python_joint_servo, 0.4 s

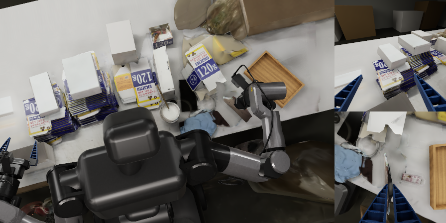R joints 27 -59 -34 -108 105 -83 55, 211 -498 146, 19 11 -97, 43 -90 -2, 9. L joints 27 14 53 -108 -69 -76 -13, 247 408 235, 89 -38 -24, -38 -92 3, 101. Camera -168 -71 1844, 24 -6 -97, -25 -97 0
right.servo_j([0.473, -1.035, -0.597, -1.883, 1.833, -1.443, 0.967])
right.gripper.move(0.009)
left.servo_j([0.477, 0.251, 0.928, -1.883, -1.212, -1.334, -0.223])
left.gripper.move(0.101)

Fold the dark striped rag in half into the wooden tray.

right.servo_j([0.253, -1.313, -0.447, -1.258, 1.657, -1.369, 0.534])
right.gripper.move(0.000)
